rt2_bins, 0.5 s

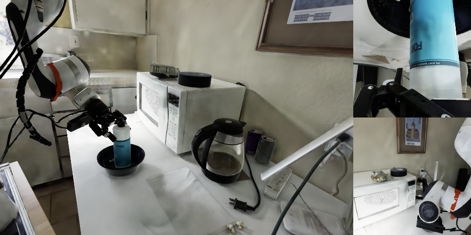R 394 27 143, 31 -75 -58, 92 38 0, 88. Camera 70 -513 465, 70 61 -36, 67 -74 7

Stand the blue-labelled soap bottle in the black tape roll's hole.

0 128 128 128 127 128 128 126
